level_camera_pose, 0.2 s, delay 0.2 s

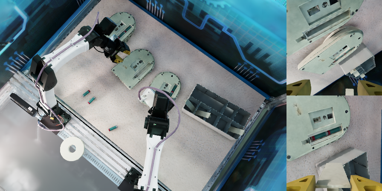R 92 1045 208, 21 82 53, 60 -53 60, 28. L -91 1106 444, 64 75 -19, 72 -49 50, 41. Camera 1281, 0 98 22, 100 0 0
R523761302521582553560447560028 L477776361564575481572451550041

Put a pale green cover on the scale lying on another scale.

R510760309515574565568444548023 L476769345565566462575452545046
